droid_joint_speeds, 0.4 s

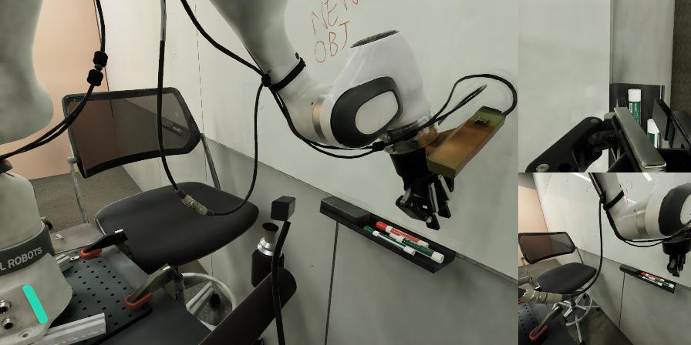R joints -53 30 14 -111 -21 169 -100, 580 -459 122, 38 -29 -88, -88 17 -44, 32. Camera -7 -585 395, 66 67 -35, 71 -70 0

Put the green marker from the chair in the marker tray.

[0.02, 0.01, -0.01, 0.01, 0.01, 0.00, 0.00, 0.64]
